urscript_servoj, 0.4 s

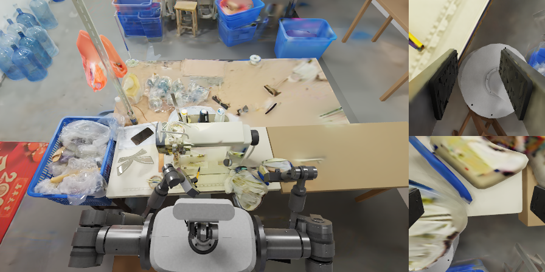R joints 120 -71 -82 -114 23 130 1, 392 -422 80, 25 2 -97, 2 -100 -2, 94. L joints -96 -110 140 -121 -10 121 -3, 323 45 74, -2 -43 -90, -82 -51 26, 35. Camera -85 3 1316, 54 0 -84, 2 -100 1
servoj([2.0879, -1.2413, -1.4301, -1.9923, 0.3958, 2.2766, 0.0183]) # right
rq_move(1) # right
servoj([-1.6821, -1.9175, 2.4487, -2.1083, -0.1805, 2.1061, -0.0517]) # left
rq_move(159) # left

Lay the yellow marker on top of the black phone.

servoj([-1.7029, -1.9124, 2.5180, -2.0291, -0.0575, 2.0476, -0.2440]) # left
rq_move(164) # left
